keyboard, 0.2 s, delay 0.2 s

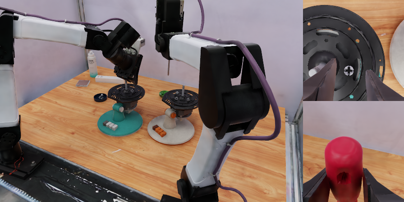R 68 213 792, 16 1 99, 99 1 -16, 28. L -69 395 802, 36 67 65, 87 0 -49, 28. Camera 585, 0 52 85, 100 -1 0

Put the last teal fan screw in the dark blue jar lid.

R> x28 L> a1 f7 w1 x1
